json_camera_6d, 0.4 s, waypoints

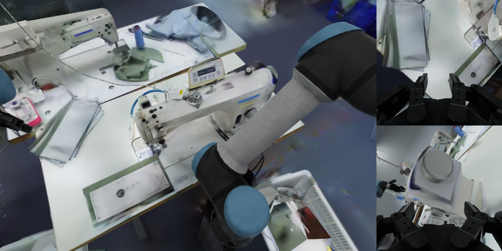R 404 -135 859, -98 -1 19, 19 11 98, 85. L -477 4 611, 25 37 89, 94 13 -32, 38. Camera 810, 0 -53 -85
{"right": {"position": [0.404, -0.135, 0.859], "rotation": [0.028, -0.994, 0.105, 0.189, 0.108, 0.976], "gripper": 0.085}, "left": {"position": [-0.477, 0.004, 0.611], "rotation": [0.232, -0.919, 0.318, 0.939, 0.126, -0.321], "gripper": 0.038}}

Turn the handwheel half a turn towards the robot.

{"right": {"position": [0.374, -0.218, 0.892], "rotation": [-0.387, -0.826, 0.411, -0.005, 0.447, 0.894], "gripper": 0.085}, "left": {"position": [-0.477, 0.004, 0.611], "rotation": [0.232, -0.919, 0.318, 0.939, 0.126, -0.321], "gripper": 0.038}}
